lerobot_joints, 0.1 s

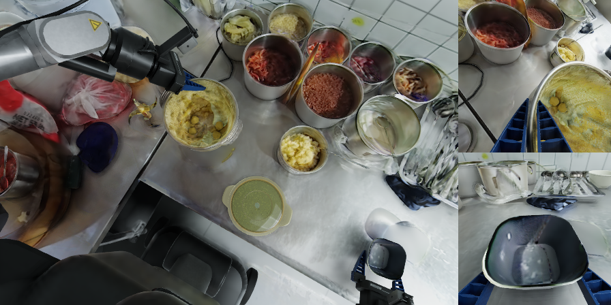R joints 0 -75 65 -78 102 54 88, 311 -464 33, 93 11 -36, 12 -99 0, 89. L joints -74 87 -82 -91 -34 -39 -47, 466 228 237, 37 -62 -69, -61 -72 32, 10. Camera 223 4 839, 20 11 -97, 49 -87 0
{"right_j1.pos": 0.5, "right_j2.pos": -75.1, "right_j3.pos": 64.9, "right_j4.pos": -77.8, "right_j5.pos": 102.5, "right_j6.pos": 54.4, "right_j7.pos": 88.3, "right_grip.pos": 88, "left_j1.pos": -74.2, "left_j2.pos": 86.6, "left_j3.pos": -82.0, "left_j4.pos": -91.0, "left_j5.pos": -33.6, "left_j6.pos": -38.6, "left_j7.pos": -47.5, "left_grip.pos": 10}

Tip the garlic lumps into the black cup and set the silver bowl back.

{"right_j1.pos": 0.5, "right_j2.pos": -75.1, "right_j3.pos": 64.9, "right_j4.pos": -77.8, "right_j5.pos": 102.5, "right_j6.pos": 54.4, "right_j7.pos": 88.3, "right_grip.pos": 48, "left_j1.pos": -75.5, "left_j2.pos": 87.5, "left_j3.pos": -82.8, "left_j4.pos": -91.9, "left_j5.pos": -33.8, "left_j6.pos": -39.1, "left_j7.pos": -47.9, "left_grip.pos": 0}
